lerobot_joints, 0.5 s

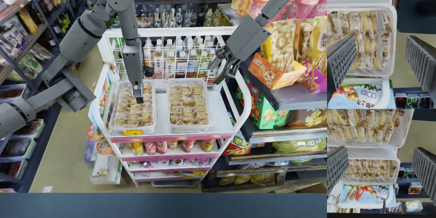R joints -13 42 33 -89 108 78 140, 505 -187 296, -3 42 -91, -100 -5 0, 67. L joints 5 104 -64 -77 -59 131 2, 449 80 253, -1 0 -100, -100 -5 1, 52. Torso joints 372. Base. Head 0 52. Camera 56 -6 666, 62 0 -79, 0 -100 0
{"right_j1.pos": -13.1, "right_j2.pos": 42.4, "right_j3.pos": 32.7, "right_j4.pos": -88.6, "right_j5.pos": 108.2, "right_j6.pos": 78.2, "right_j7.pos": 139.9, "right_grip.pos": 83, "left_j1.pos": 5.3, "left_j2.pos": 104.4, "left_j3.pos": -63.9, "left_j4.pos": -77.1, "left_j5.pos": -59.2, "left_j6.pos": 130.9, "left_j7.pos": 2.5, "left_grip.pos": 64, "t1.pos": 372.0, "forward.pos": 0.0, "left.pos": 0.0, "turn_left.pos": 0.0, "pan.pos": 0.0, "tilt.pos": 51.7}

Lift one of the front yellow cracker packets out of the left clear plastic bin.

{"right_j1.pos": -13.1, "right_j2.pos": 42.4, "right_j3.pos": 32.7, "right_j4.pos": -88.6, "right_j5.pos": 108.2, "right_j6.pos": 78.2, "right_j7.pos": 139.9, "right_grip.pos": 85, "left_j1.pos": 15.9, "left_j2.pos": 102.1, "left_j3.pos": -53.0, "left_j4.pos": -79.9, "left_j5.pos": -56.2, "left_j6.pos": 119.2, "left_j7.pos": 4.2, "left_grip.pos": 24, "t1.pos": 372.0, "forward.pos": 0.0, "left.pos": 0.0, "turn_left.pos": 0.0, "pan.pos": 0.0, "tilt.pos": 51.6}
